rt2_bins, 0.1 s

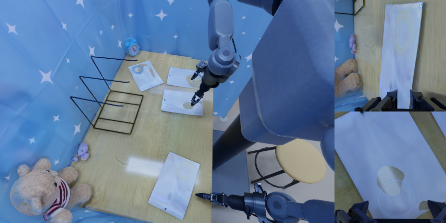R 209 -172 76, 16 -8 -98, -46 -89 0, 88. L 163 281 40, 90 -3 -44, -44 1 -90, 20. Camera 289 319 764, 8 -49 -87, -99 -16 0

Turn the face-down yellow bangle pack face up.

0 128 128 128 128 128 128 1 129 128 124 128 128 128 199
